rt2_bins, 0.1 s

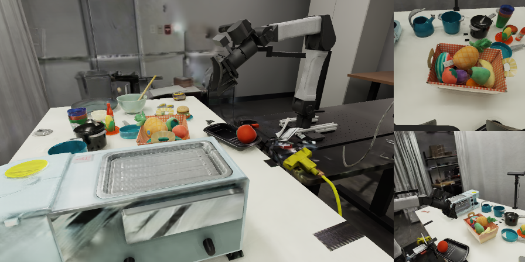R 413 -21 239, 78 -11 -62, -12 -99 2, 73. Camera 758 749 441, -30 -87 -40, -94 33 0

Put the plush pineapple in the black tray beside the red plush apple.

0 139 124 126 126 124 119 3
